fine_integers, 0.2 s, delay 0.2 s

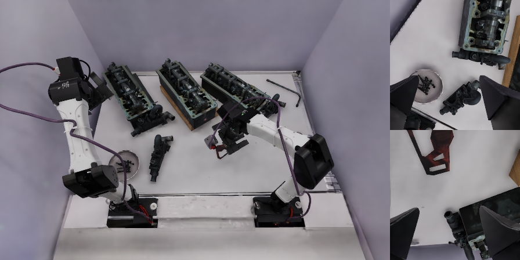R 284 -130 109, 19 12 -97, 84 49 23, 86. L 318 404 311, 55 26 -80, 63 -75 19, 86. Camera -169 40 963, 49 0 -87, -1 -100 -1
28435,-12959,10881,15022,26179,3124,8626,31754,40389,31063,-27341,-10904,-9907,8632

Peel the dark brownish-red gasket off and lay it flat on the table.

27306,-13647,10447,15176,26259,2414,8696,31754,40401,31079,-27340,-10869,-9901,8629
